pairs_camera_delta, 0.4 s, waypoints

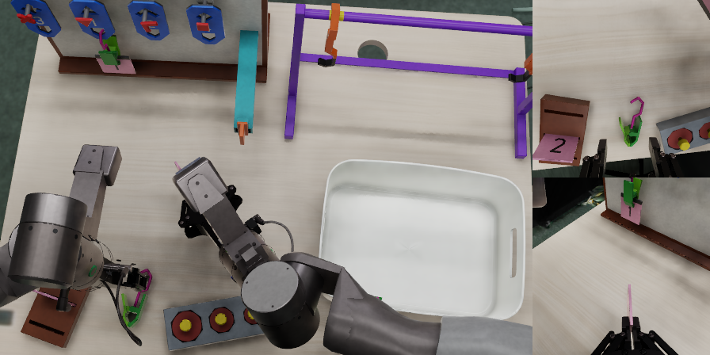R -101 18 922, -47 -47 74, 82 -54 18, 2. L -202 142 890, 8 31 95, 99 6 -10, 50. Camera 975, 0 -28 -96

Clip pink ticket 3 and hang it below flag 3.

R: position x=+10 y=-3 z=+1 rotation rx=-0.5 ry=+0.2 rz=+1.0 grip=-2 | L: position x=+7 y=+11 z=+13 rotation rx=+0.2 ry=-2.5 rz=-0.8 grip=+1
